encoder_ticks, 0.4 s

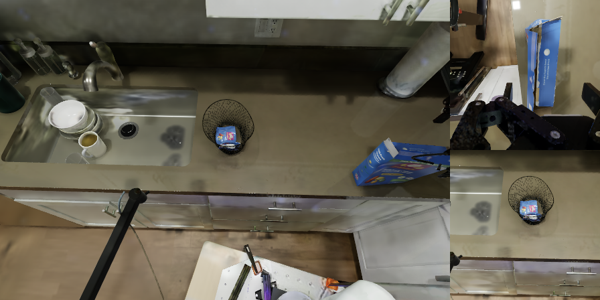R joints 55 -22 -66 -111 -20 101 76, 486 -189 305, -1 0 -100, 99 16 -1, 88. Camera 41 236 813, 45 14 -88, 29 -96 0
2670,1802,1297,785,1817,3196,2915,88

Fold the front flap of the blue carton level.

2880,1930,1050,828,1888,3165,2852,88
